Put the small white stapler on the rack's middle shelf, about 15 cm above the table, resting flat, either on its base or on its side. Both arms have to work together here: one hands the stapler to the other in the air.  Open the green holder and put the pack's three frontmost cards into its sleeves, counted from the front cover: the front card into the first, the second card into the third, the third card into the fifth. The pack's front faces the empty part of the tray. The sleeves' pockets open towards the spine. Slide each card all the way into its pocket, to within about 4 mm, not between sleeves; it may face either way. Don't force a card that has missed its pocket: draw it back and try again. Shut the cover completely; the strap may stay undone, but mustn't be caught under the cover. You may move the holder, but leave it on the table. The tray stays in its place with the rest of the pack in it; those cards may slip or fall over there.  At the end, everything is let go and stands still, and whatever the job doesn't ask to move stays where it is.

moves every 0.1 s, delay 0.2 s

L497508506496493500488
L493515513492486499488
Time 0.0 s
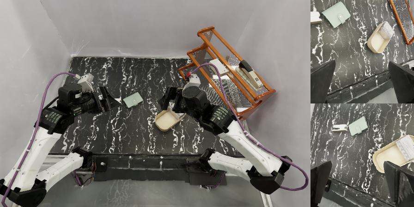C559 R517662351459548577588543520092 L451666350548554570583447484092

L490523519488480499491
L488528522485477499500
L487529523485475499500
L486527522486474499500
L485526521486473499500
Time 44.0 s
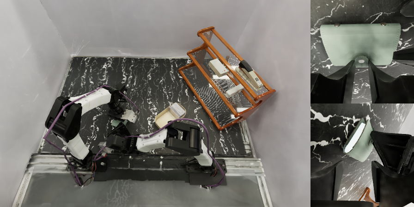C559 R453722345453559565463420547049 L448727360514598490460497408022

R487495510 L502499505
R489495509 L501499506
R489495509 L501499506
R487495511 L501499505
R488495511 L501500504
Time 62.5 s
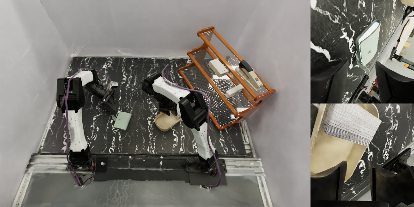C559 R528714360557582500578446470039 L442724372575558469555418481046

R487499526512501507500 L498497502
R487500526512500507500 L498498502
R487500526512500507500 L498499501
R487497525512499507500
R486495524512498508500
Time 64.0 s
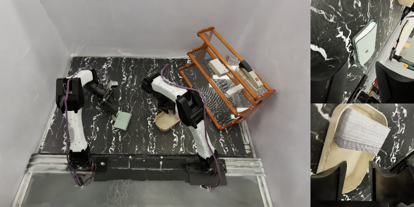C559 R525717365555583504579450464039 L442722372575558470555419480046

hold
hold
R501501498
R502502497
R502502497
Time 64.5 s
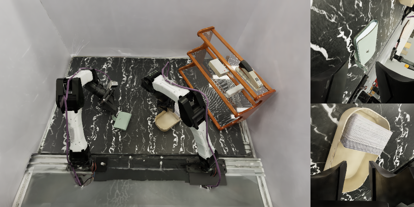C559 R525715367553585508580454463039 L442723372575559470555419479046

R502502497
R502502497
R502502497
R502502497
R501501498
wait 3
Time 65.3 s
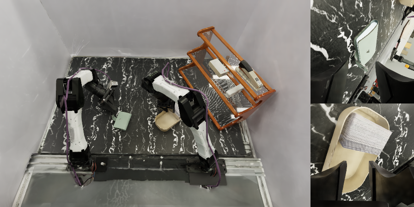C559 R525715367553584507580453463039 L442723372575559470555419479046

R502503500 L504502497500498500500
R505505500499499499500 L509503494500496500500
R507507500499498500500 L513504492500495500500
R507508502500497500500 L516503494502494499500
R504507505502497501500 L517502498503494498500
R500504507503498502500 L517502500503493498500
R498502507504498503500 L515502502503494497500
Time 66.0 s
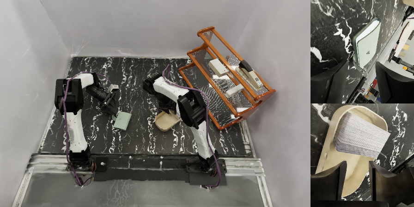C559 R528718365555583504579449467039 L445725367575560471557420483046

R498500507504499503500 L512500504502495497500
R498499506504499502500 L512498505502496497500
R498498506504500502500 L513497505502497497500
R498498505503500502500 L515496503502498497500
R498497505503500502500 L516495503502499496500
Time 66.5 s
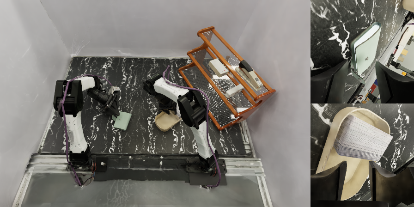C559 R528720365555584505580450467039 L447727366575561475559421485046

R499498504503500501500 L513495504502499496500
R499498503 L509495504501498496500
R500499502 L507495503501498496500
L506495503501498496500
L506495503501499496500
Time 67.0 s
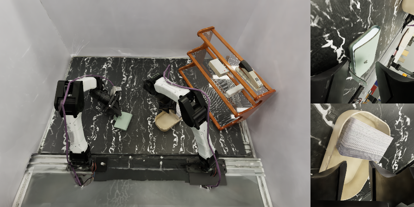C559 R528719367553584508581452466039 L450727366575561475559421485046

L506495503501499496500
L505495503501499497500
L504496502
L503497502
L502498501
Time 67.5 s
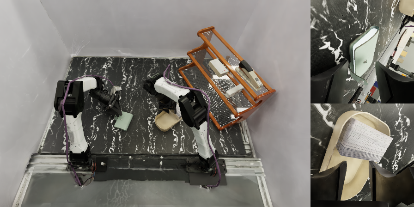C559 R528719367554584508581452466039 L451726366577559477557419485046

hold
hold
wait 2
L501499503500505500500
L502498506500510500500
L505498505500510500500
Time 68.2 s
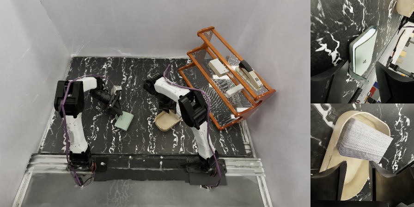C559 R528719367554584508581452466039 L451726366578559477557419485046

L505504499498507501500
L504510489494504501500
L504511489494503502500
L504512489494502502500
L506512489494501502500
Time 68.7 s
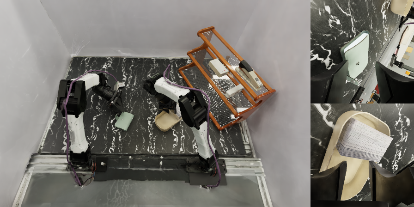C559 R528719367554584508581452466039 L455722369577559474554419477046

L503512490495501502500
L501511494496500501500
L499509497
L498509497
L498509497
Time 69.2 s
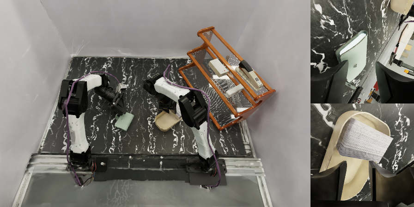C559 R528719367554584508581452466039 L457723367576559472554419478046

L498509497
L498509497
L498509497
L498508497
L498508497
L498508497
L498508497
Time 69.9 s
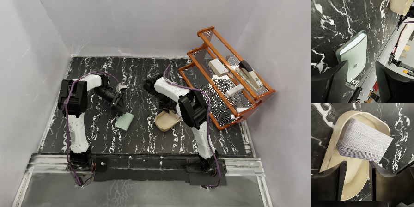C559 R528719367554584508581452466039 L457723367577558472554418479046

L499508497
L499508497499502503500
L498508497499502503500
L498508497499502503500
L498508497499502503500
L499508497499502503500
L494508500499503503500
L490508503499504503500
L486508505499505503500
L482509507501507503500
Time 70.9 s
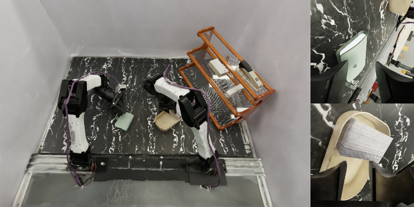C559 R528719367554584508581452466039 L456723367578555471553417483046

L480508508504508504500
L479508508505508504500
L477508510507508505500
L475508511507507506500
L475507512508507506500
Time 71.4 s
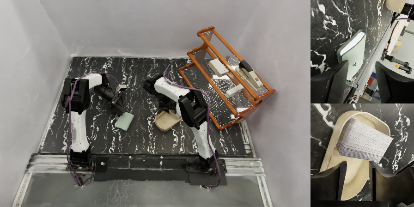C559 R528719367554584508581452466039 L455723368579551465550414486046

L476507512509507506500
L480506512509507505500
L487500509507505503500
L491494508506504502500
L492494507506503502500
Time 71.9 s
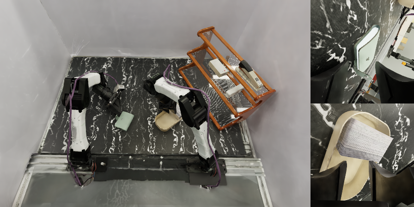C559 R528719367554584508581452466039 L450727370575555463552417481046

L492494507505503502500
L492494507505502502500
L493494506504502502500
L496494503
L499494500
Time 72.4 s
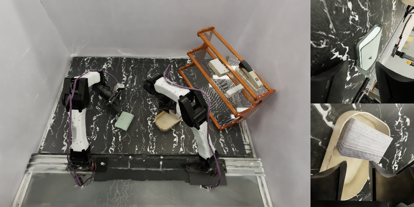C559 R528719367554584508581452466039 L448727372573559464553419475046

L501495499
L502496498
L502496499
L502497500
L502498500
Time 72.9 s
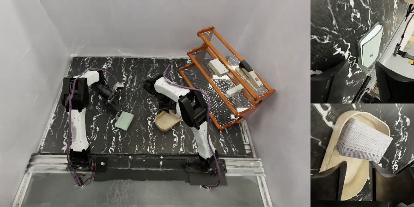C559 R528719367554584508581452466039 L448726372572559463553419475046

L502498501
L502498501
L502498501
L502498501
L501498501
L501498501
L501498501
L501498501
L501498501
L506498499500498499500
L511499497500496499500
L511499496501496499500
L512500495
L512502496
